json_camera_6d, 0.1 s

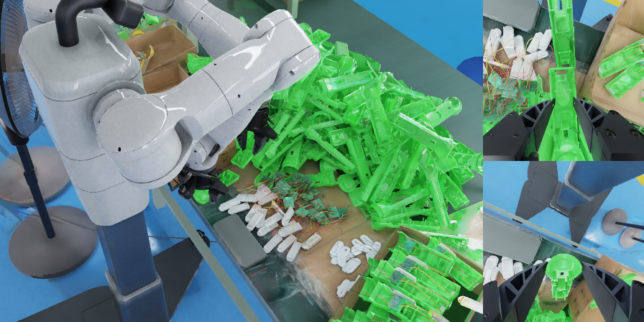R -97 81 1394, -4 55 84, -85 -46 26, 53. L 21 -32 1502, -10 74 66, -77 -48 42, 41. Camera 1141, 0 -70 -71
{"right": {"position": [-0.097, 0.081, 1.394], "rotation": [-0.524, 0.700, -0.485, -0.851, -0.457, 0.260], "gripper": 0.053}, "left": {"position": [0.021, -0.032, 1.502], "rotation": [-0.626, 0.474, -0.619, -0.774, -0.476, 0.418], "gripper": 0.041}}

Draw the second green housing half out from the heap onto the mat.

{"right": {"position": [-0.097, 0.083, 1.389], "rotation": [-0.523, 0.701, -0.485, -0.851, -0.455, 0.260], "gripper": 0.013}, "left": {"position": [0.021, -0.032, 1.502], "rotation": [-0.625, 0.475, -0.620, -0.775, -0.477, 0.416], "gripper": 0.031}}
